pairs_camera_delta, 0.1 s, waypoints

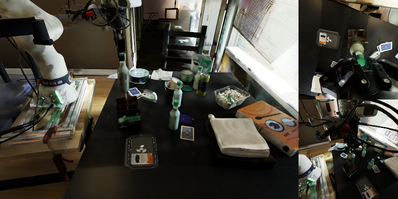R -111 -169 632, 1 82 58, -27 -55 79, 25. Camera 590, 1 -82 -58

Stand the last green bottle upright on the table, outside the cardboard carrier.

position x=+38 y=-8 z=+2 rotation rx=+1.2 ry=+0.5 rz=+1.0 grip=-24
